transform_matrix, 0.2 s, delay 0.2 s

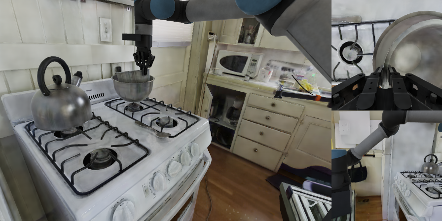R 775 -297 185, -2 2 -100, 93 -37 -2, 7. Camera 406 381 340, 31 -86 -41, -93 -37 6
matrix: 0.369 0.929 -0.019 0.775 0.930 -0.368 0.019 -0.297 0.011 -0.024 -1.000 0.185; gripper: 0.007

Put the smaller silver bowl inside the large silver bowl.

matrix: 0.369 0.929 -0.024 0.777 0.929 -0.369 0.010 -0.297 0.000 -0.026 -1.000 0.170; gripper: 0.000
